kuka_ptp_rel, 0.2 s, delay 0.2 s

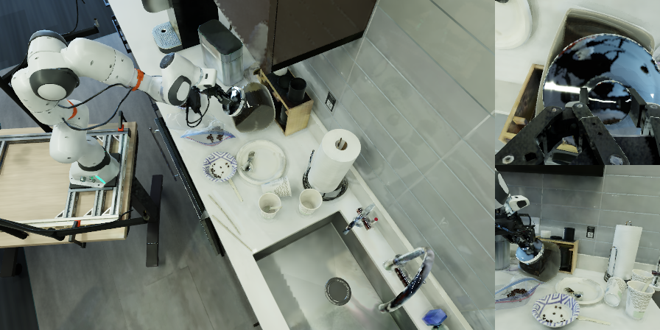R joints 0 1 14 -137 -44 175 29, 594 192 184, 60 9 -80, -38 91 -18, 43. Camera 625 -707 1307, 2 46 -89, 100 -6 0

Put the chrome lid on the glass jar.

PTP_REL {A1 0.21, A2 1.19, A3 -0.41, A4 1.04, A5 -1.82, A6 0.04, A7 1.51}
GRIP(2.4)
